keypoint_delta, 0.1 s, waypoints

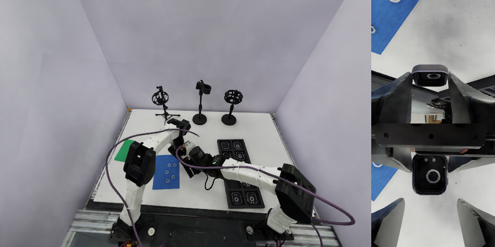R 14 742 351, -44 74 51, 76 0 65, 63. L -20 754 389, 7 99 -14, 77 3 64, 43. Camera 832, -2 75 66, 100 3 0

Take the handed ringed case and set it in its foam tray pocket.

R491500509495495506505494509 L503493494473498476539502532
